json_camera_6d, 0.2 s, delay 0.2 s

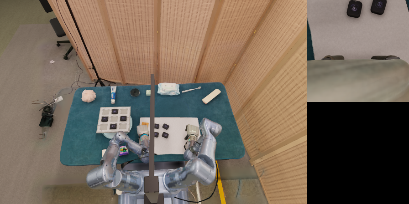R 241 239 1270, -45 39 80, 22 -83 52, 53, tips -21 89 125, -35 131 145, -32 80 87, -47 77 77, -62 78 66. L -61 249 1326, 18 49 85, -14 -84 52, 40, tips 0 89 123, 17 125 143, 24 77 98, 36 78 78, 52 78 69. Camera 1287, -1 -53 -85
{"right": {"position": [0.241, 0.239, 1.270], "rotation": [-0.865, -0.411, -0.288, 0.219, -0.825, 0.521], "gripper": 0.053, "thumb": [-0.021, 0.089, 0.125], "index": [-0.035, 0.131, 0.145], "middle": [-0.032, 0.080, 0.087], "ring": [-0.047, 0.077, 0.077], "little": [-0.062, 0.078, 0.066]}, "left": {"position": [-0.061, 0.249, 1.326], "rotation": [-0.973, 0.214, 0.085, -0.140, -0.842, 0.520], "gripper": 0.040, "thumb": [0.000, 0.089, 0.123], "index": [0.017, 0.125, 0.143], "middle": [0.024, 0.077, 0.098], "ring": [0.036, 0.078, 0.078], "little": [0.052, 0.078, 0.069]}}

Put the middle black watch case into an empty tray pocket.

{"right": {"position": [0.241, 0.239, 1.270], "rotation": [-0.864, -0.412, -0.288, 0.220, -0.825, 0.520], "gripper": 0.061, "thumb": [-0.021, 0.090, 0.125], "index": [-0.035, 0.131, 0.145], "middle": [-0.032, 0.080, 0.087], "ring": [-0.047, 0.077, 0.077], "little": [-0.062, 0.078, 0.066]}, "left": {"position": [-0.084, 0.222, 1.294], "rotation": [-0.977, 0.188, 0.096, -0.113, -0.848, 0.518], "gripper": 0.022, "thumb": [0.000, 0.089, 0.123], "index": [0.017, 0.125, 0.143], "middle": [0.024, 0.077, 0.098], "ring": [0.036, 0.078, 0.078], "little": [0.052, 0.078, 0.069]}}
